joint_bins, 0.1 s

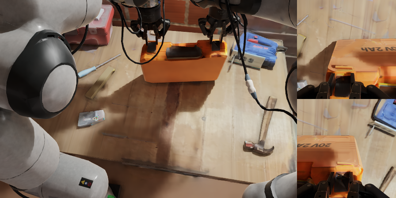R joints 4 6 15 -109 -2 114 12, 551 -103 276, -1 -3 -100, 12 -99 2, 31. L joints -9 0 -8 -117 0 117 -23, 529 127 272, 0 0 -100, 11 -99 0, 33. Camera -107 -6 915, 51 14 -85, 15 -99 -8

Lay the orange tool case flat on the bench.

128 121 128 118 130 131 127 0 127 121 127 119 127 131 127 0
